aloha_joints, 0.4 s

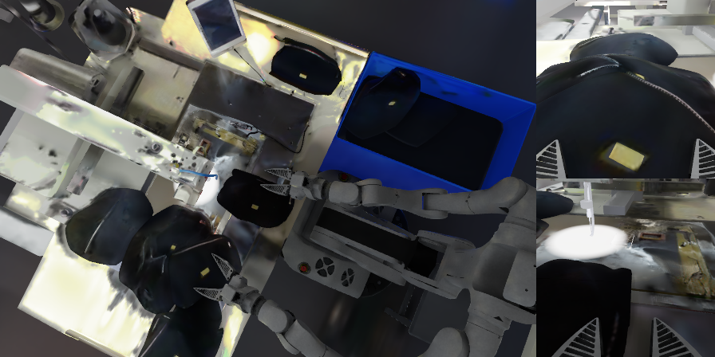R joints -69 7 -19 -106 7 -61 -16, 715 -20 43, 86 14 -49, 16 -99 1, 47. L joints 60 52 17 -92 -62 39 13, 769 380 72, 88 -3 -47, -4 -100 0, 119. Camera 617 174 1462, 7 -14 -99, -91 -42 0
[1.041, 0.908, 0.304, -1.609, -1.079, 0.689, 0.235, 0.99, -1.202, 0.125, -0.331, -1.845, 0.117, -1.063, -0.279, 0.39]

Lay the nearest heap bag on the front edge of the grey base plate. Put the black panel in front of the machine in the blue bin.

[1.042, 0.893, 0.322, -1.578, -1.055, 0.657, 0.219, 0.98, -1.194, 0.121, -0.328, -1.800, 0.120, -1.024, -0.270, 0.38]
